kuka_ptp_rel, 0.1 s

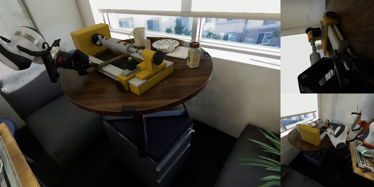R joints 23 16 6 -137 -87 101 69, 518 11 61, 49 -84 -24, -3 26 -96, 20. Camera 218 -588 370, 54 59 -60, 67 -73 -11

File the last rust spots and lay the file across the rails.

PTP_REL {A1 0.33, A2 -0.93, A3 0.23, A4 -0.88, A5 0.19, A6 -0.63, A7 0.67}
GRIP(0.0)
